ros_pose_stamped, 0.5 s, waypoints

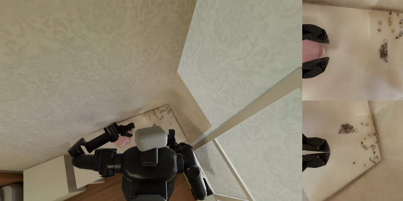R 289 -178 81, 61 4 -79, 6 -100 0, 0. L 323 167 42, 17 -38 -91, -96 -28 -6, 37. Camera -84 9 1430, 48 -2 -88, 0 -100 2
right_pose: {position: {x: 0.2887, y: -0.1784, z: 0.0807}, orientation: {x: -0.946, y: -0.029, z: -0.323, w: 0.009}}
right_gripper: {position: 0.0000}
left_pose: {position: {x: 0.3233, y: 0.1668, z: 0.0419}, orientation: {x: 0.779, y: -0.590, z: 0.185, w: 0.103}}
left_gripper: {position: 0.0373}

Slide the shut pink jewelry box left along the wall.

right_pose: {position: {x: 0.2887, y: -0.1785, z: 0.0807}, orientation: {x: -0.946, y: -0.029, z: -0.323, w: 0.009}}
left_pose: {position: {x: 0.3170, y: 0.1801, z: 0.0402}, orientation: {x: 0.781, y: -0.589, z: 0.181, w: 0.101}}
left_gripper: {position: 0.0365}
